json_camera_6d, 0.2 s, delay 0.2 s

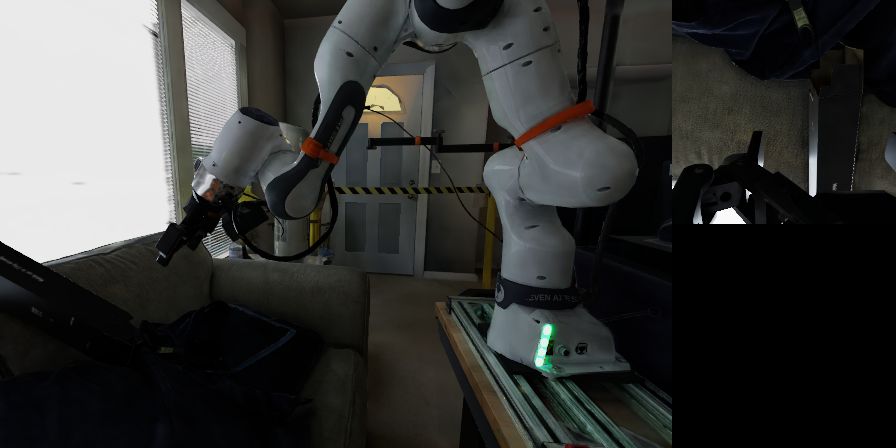R -332 66 640, -59 74 32, -18 26 -95, 88. Camera 526, 0 -99 -16
{"arm": {"position": [-0.332, 0.066, 0.640], "rotation": [0.787, 0.617, 0.021, -0.180, 0.261, -0.948], "gripper": 0.088}}

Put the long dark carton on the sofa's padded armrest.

{"arm": {"position": [-0.401, 0.086, 0.627], "rotation": [0.721, 0.689, 0.080, -0.167, 0.284, -0.944], "gripper": 0.088}}
